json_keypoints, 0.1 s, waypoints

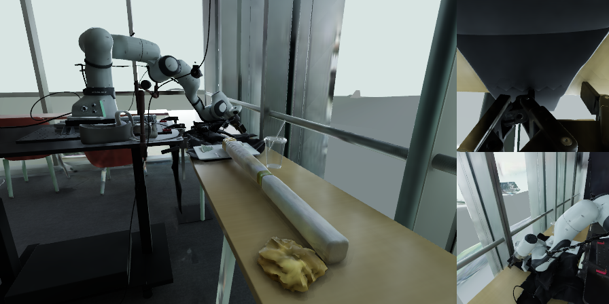R 804 259 11, 58 5 -81, -9 100 0, 59. Camera 258 -1316 372, 25 93 -28, 96 -26 0
{"arm": {"points": [733.6, 252.7, 108.3, 807.3, 219.4, 11.2, 800.0, 298.4, 10.9]}}

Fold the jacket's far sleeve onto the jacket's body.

{"arm": {"points": [735.0, 248.8, 102.4, 806.2, 214.3, 3.8, 799.9, 293.2, 3.5]}}
